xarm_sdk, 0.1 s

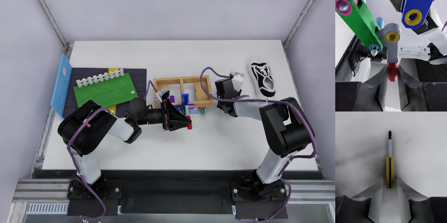R 376 -226 22, 67 -23 -71, -32 -95 0, 24. L 217 -39 159, 12 -99 -3, 15 -1 99, 16. Camera -181 12 955, 48 2 -88, 1 -100 -2
right.set_servo_cartesian([375.9, -225.8, 22.1, 179.9, -44.8, -18.7])
right.set_gripper_position(239)
left.set_servo_cartesian([217.0, -39.3, 159.4, 91.9, 8.4, 7.4])
left.set_gripper_position(154)

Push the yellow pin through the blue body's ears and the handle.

right.set_servo_cartesian([375.9, -225.9, 22.1, 179.9, -44.8, -18.7])
right.set_gripper_position(237)
left.set_servo_cartesian([216.3, -39.4, 167.9, 90.6, 6.4, 6.8])
left.set_gripper_position(0)
